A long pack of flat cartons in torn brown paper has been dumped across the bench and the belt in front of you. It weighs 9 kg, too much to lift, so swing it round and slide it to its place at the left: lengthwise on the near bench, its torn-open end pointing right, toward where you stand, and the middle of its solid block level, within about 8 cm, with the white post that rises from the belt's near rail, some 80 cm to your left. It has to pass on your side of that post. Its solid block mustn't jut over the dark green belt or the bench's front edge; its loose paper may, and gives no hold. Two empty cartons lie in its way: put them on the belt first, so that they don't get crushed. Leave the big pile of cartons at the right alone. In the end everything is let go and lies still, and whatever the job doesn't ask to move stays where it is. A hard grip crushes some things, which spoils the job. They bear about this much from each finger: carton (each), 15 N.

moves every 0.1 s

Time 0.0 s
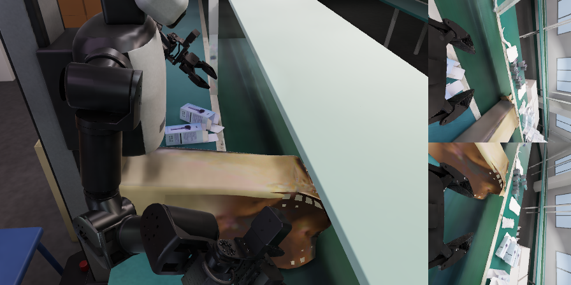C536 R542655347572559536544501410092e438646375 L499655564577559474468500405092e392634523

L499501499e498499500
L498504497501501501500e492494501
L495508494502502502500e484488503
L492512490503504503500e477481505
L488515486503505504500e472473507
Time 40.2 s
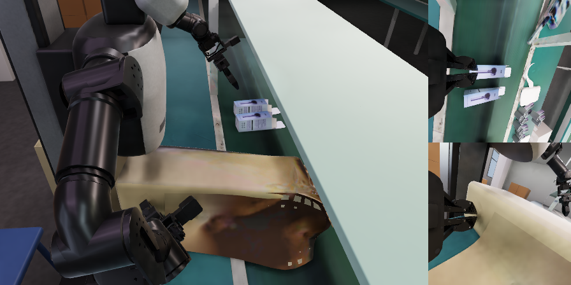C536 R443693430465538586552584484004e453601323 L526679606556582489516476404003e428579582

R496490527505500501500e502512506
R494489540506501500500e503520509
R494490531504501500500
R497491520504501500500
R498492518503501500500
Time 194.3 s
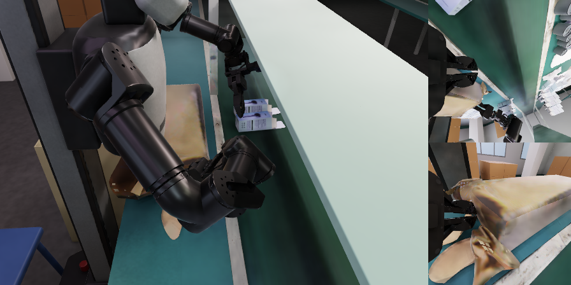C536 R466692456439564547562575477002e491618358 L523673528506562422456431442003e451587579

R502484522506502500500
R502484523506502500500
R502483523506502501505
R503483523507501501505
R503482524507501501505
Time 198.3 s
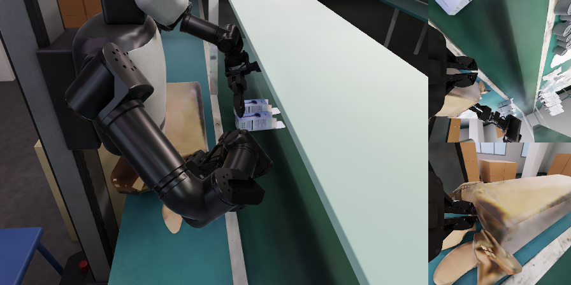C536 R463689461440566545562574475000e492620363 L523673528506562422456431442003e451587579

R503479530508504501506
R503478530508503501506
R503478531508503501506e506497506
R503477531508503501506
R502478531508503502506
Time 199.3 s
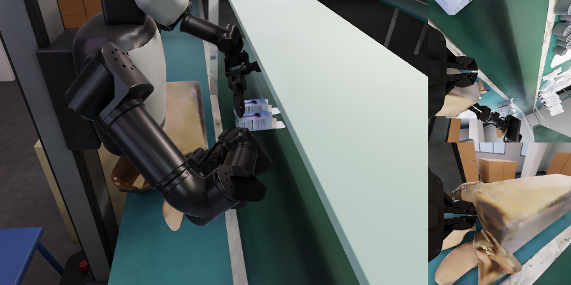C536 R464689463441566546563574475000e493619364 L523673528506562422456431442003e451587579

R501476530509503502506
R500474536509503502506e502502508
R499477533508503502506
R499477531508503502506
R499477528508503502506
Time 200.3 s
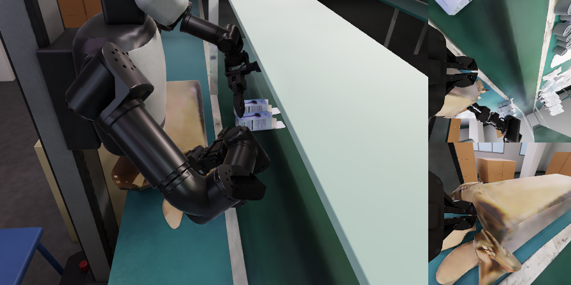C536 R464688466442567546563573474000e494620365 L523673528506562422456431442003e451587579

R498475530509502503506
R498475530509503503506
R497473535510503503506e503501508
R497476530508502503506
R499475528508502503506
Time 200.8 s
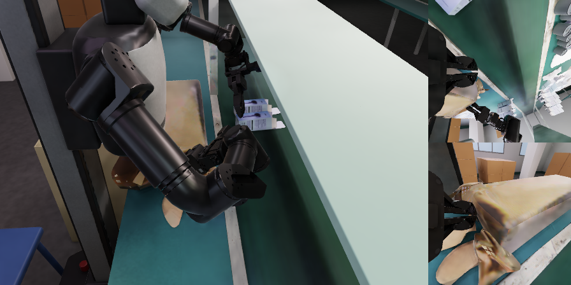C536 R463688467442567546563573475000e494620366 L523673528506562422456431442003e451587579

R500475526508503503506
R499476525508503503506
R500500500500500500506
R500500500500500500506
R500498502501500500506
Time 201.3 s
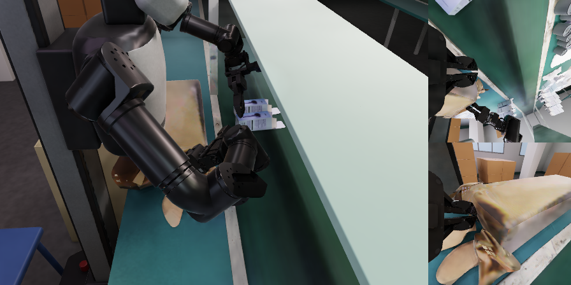C536 R463688467442567546563573474001e494620366 L523673528506562422456431442003e451587579

R500497502501500500506
R500497502501500500506
R500497502501500501506
R500497502501500501505
R500498502501501500505
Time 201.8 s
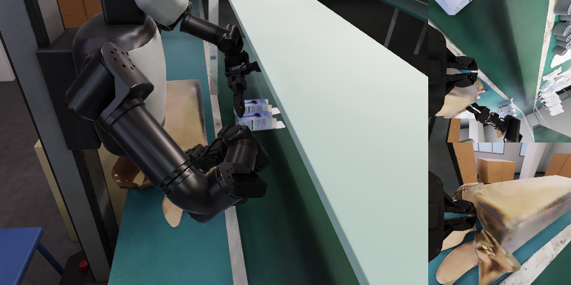C536 R463688467442566547563573475002e494620366 L523673528506562422456431442003e451587579

R500498502501501500505
R500498502500500500505
R500498502
R500498502
R500498502
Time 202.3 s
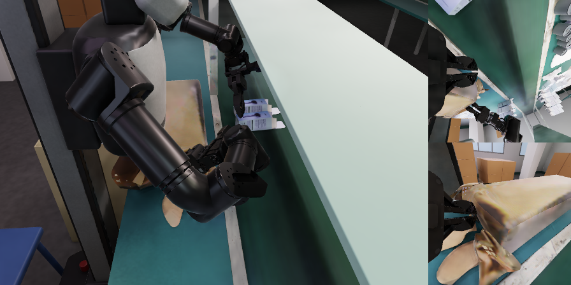C536 R463688467442567546563573474002e494620366 L523673528506562422456431442003e451587579

R500498502
R501500501502501501500
R502502500504501501500
R502504499504501501500
R503505497503501501500
R503505496502501500500
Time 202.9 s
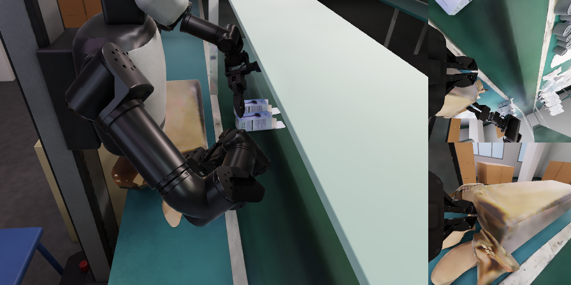C536 R464689467441562551561576478003e493620364 L523673528506562422456431442003e451587579

R503506495502501500500
R501504496
R501506497
R501506499
R501507500
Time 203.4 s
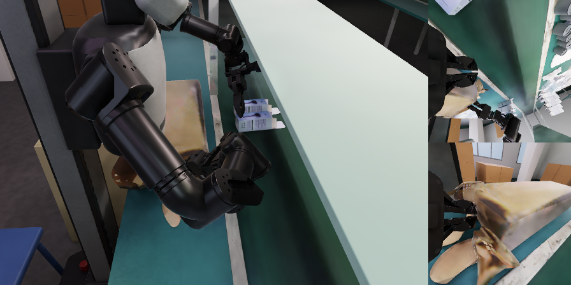C536 R465690467441561553561577480003e492620362 L523673528506562422456431442003e451587579

R501507500
R501507500
R501508499
R501507499
R500505498
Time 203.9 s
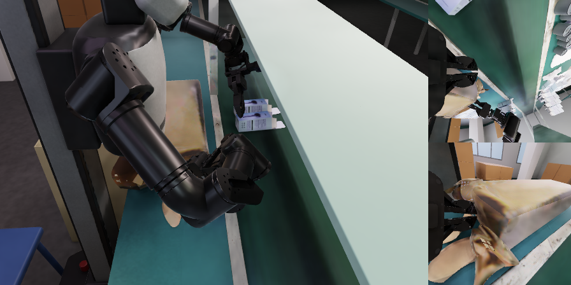C536 R465692468441561553561577480003e492621364 L523673528506562422456431442003e451587579

R500503498
R500503497
R500503497
R500503497
R500502498
hold
R500497501
R499494504
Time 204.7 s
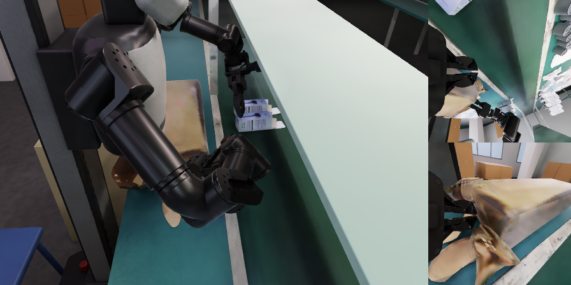C536 R465692467441562552561576479003e492621364 L523673528506562422456431442003e451587579

R499492508
R499492510
R500493511
R500491513
R501490515
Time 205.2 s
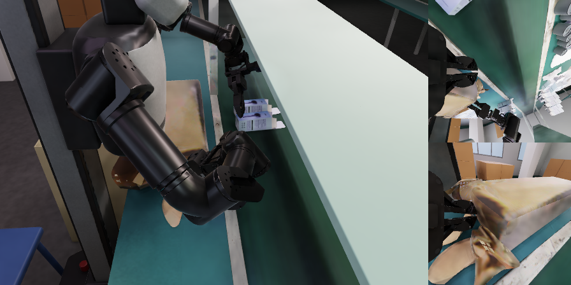C536 R465692468441563550562575477003e493621366 L523673528506562422456431442003e451587579

R501489516503501499500
R501488517504501499500
R502488518505501500500
R502487518505501500500
R502486518505501500500
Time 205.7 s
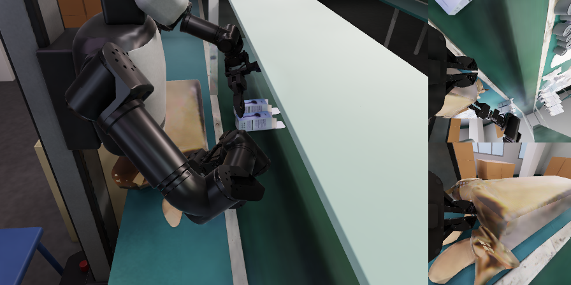C536 R465692468441564549562575477003e493621366 L523673528506562422456431442003e451587579

R502486519505501500500
R502485520505501500500
R502485521505502500500
R502484521506502501500
R503483522506501501500
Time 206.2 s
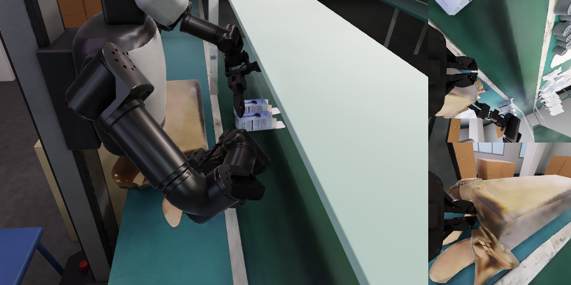C536 R465692468441565548563574476002e493621367 L523673528506562422456431442003e451587579

R503483523506501500500
R503483524506502500500
R502482524507502500500
R503481525507502500500
R503480525507502500500
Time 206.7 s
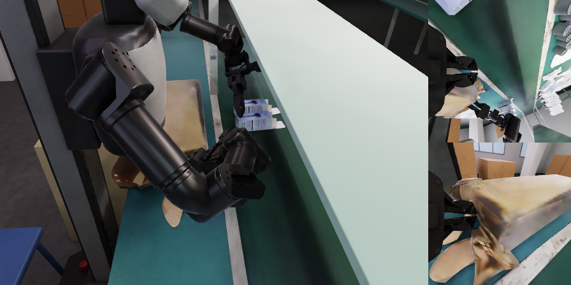C536 R465692468441566547563574476002e494621367 L523673528506562422456431442003e451587579

R504480526507502501505
R504479526507502501505
R504479527508502501505
R504478528508502500505
R503478529508502500505
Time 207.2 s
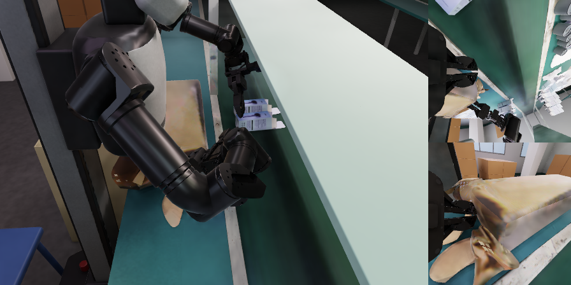C536 R465691468441566547564573477001e494621367 L523673528506562422456431442003e451587579

R503477529508502500505
R504477529508502501505
R504476529508502501506
R503477530508503501506
R503477530508503501506
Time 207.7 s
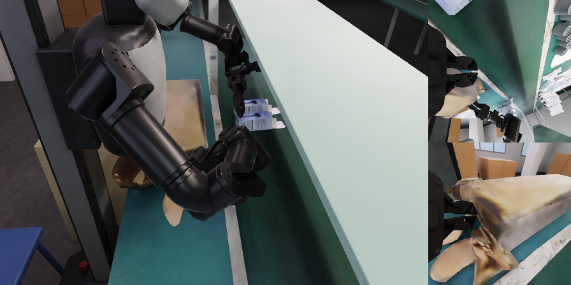C536 R465691469442566547564573477000e494621368 L523673528506562422456431442003e451587579

R502476530508502501506
R502476531509502501506
R502476531509502501506
R501476531508503501506
R501476531508503501506
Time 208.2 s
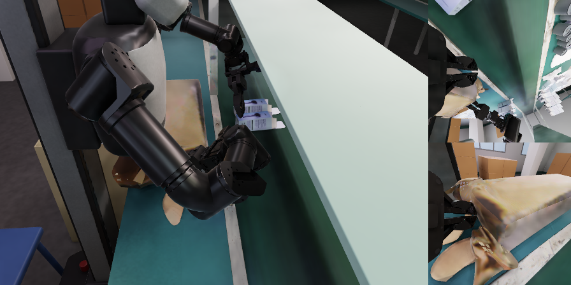C536 R465691470442567546565572477000e494621369 L523673528506562422456431442003e451587579

R502475531509502502506
R502472534510502502506e503500508
R501474532509502501506
R503474533510503501506e503499506
R503476531509503501506
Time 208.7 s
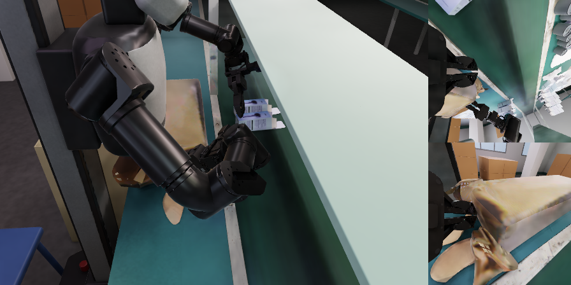C536 R464691470442567546565572478000e494621370 L523673528506562422456431442003e451587579

R502476530509503501506
R502472538510503501506e504500509
R501472540510503502506e505500511
R501476533509502501505
R500465555513504502505e505502517
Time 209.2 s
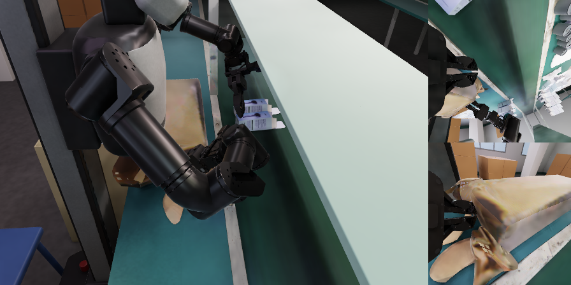C536 R464692470442568546566572477002e494622370 L523673528506562422456431442003e451587579

R499475536509502501500
R498468552512504502505e505501517
R496476537509502502500e505499513
R497473542510503503505e505500514
R495472545510503503500e505501516
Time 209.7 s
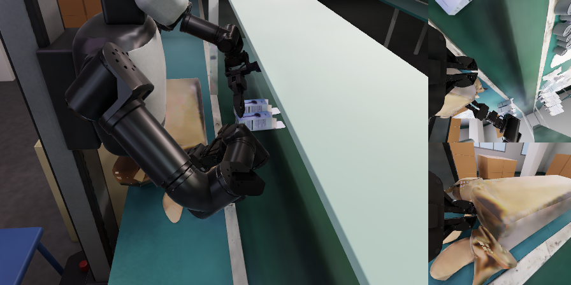C536 R465691472443567548566572478002e494622370 L523673528506562422456431442003e451587579

R493473542510501502500e504501516
R494476536509501502500
R490464562514502503500e505504524
R500500500500500500500
R500500500500500500500
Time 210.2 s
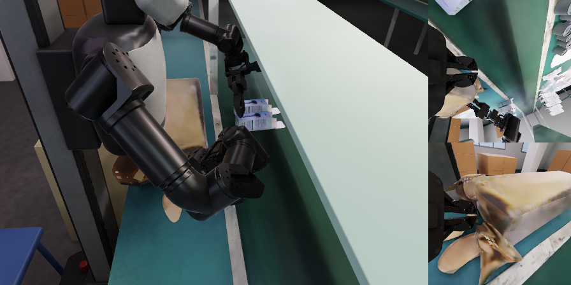C536 R465693470443568546566571476003e493622369 L523673528506562422456431442003e451587579

R500502493
R502504492
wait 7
R500500501
R500500503
R500500504
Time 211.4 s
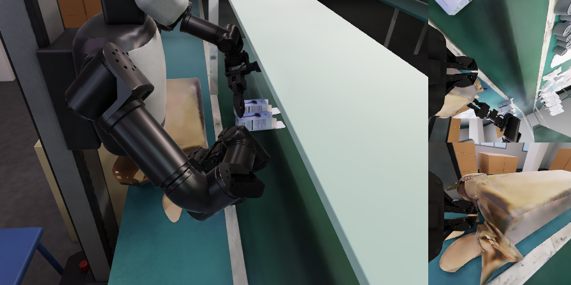C536 R466694469443569545567570476003e494622369 L523673528506562422456431442003e451587579

R499500504
R499501504
R500501504
R500500504
R500500504
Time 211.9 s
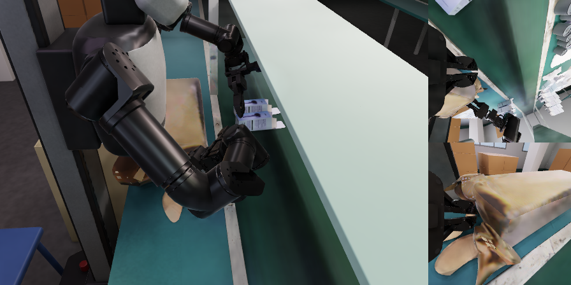C536 R465693471443569545567570476003e494622371 L523673528506562422456431442003e451587579

R500501504
R500501504e504496503
R500501504e505496503
R501501503
R500501504
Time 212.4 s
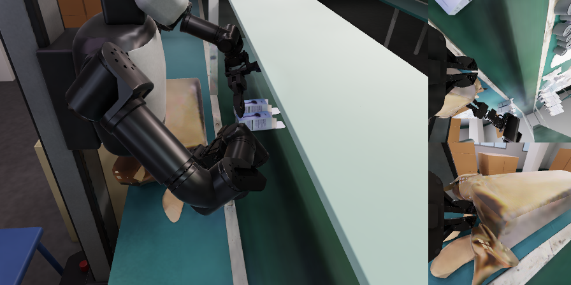C536 R465694473443569545567570476003e495622373 L523673528506562422456431442003e451587579

R500500505
R500500505
R500499507
R500500500
R500500500500500500500
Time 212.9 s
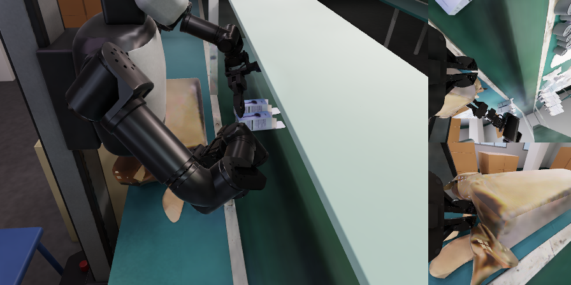C536 R465694473443570544567570475003e496622374 L523673528506562422456431442003e451587579

hold
hold
hold
R500494503502501501500
R500490506504502502500
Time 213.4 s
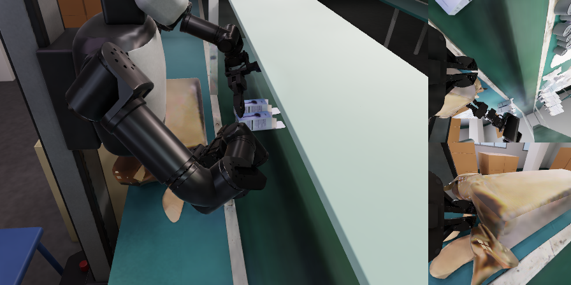C536 R465694473443569545566571476003e495622373 L523673528506562422456431442003e451587579

R499489509505503503500
R498490513505503503500
R498489515506503504500
R498488517507503504500
R499487519507503503500
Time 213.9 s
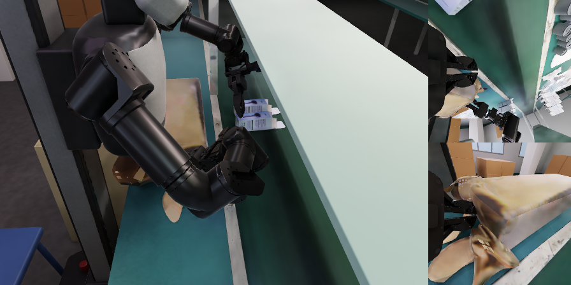C536 R464693473442565548563574476002e494622371 L523673528506562422456431442003e451587579

R499486520506502502500
R500486520505502501500
R501486521505502501500
R501485521506502501500
R501484521506502500505
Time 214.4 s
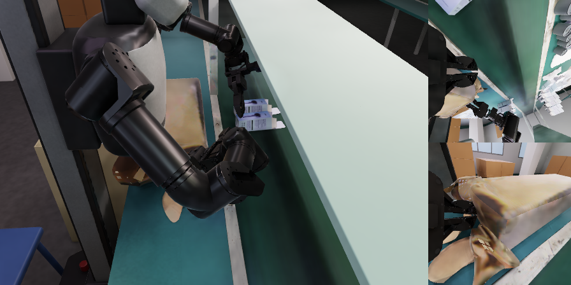C536 R464693473442565548563574476002e494623371 L523673528506562422456431442003e451587579

R501483522506502500505
R501482522506502501505
R501481523507502501505
R501481523507501501505
R501481524507501501505
